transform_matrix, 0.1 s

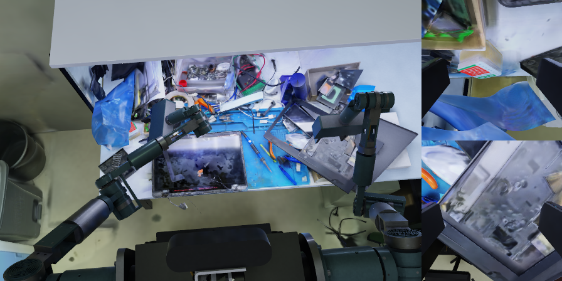R 424 -417 131, 1 0 -100, 2 -100 0, 80. L 531 228 59, 9 67 -73, -99 12 -1, 76. Camera 7 12 1297, 35 -2 -94, -8 -100 -1
right matrix: 1.000 0.019 0.007 0.424 0.019 -1.000 -0.001 -0.417 0.007 0.001 -1.000 0.131; gripper: 0.080
left matrix: -0.086 -0.992 0.091 0.531 -0.728 0.125 0.675 0.228 -0.681 -0.009 -0.732 0.059; gripper: 0.076

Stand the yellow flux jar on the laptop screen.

right matrix: 1.000 0.019 0.006 0.422 0.019 -1.000 -0.001 -0.416 0.006 0.001 -1.000 0.130
left matrix: -0.034 -0.997 0.066 0.536 -0.764 0.068 0.642 0.234 -0.644 -0.029 -0.764 0.057; gripper: 0.073
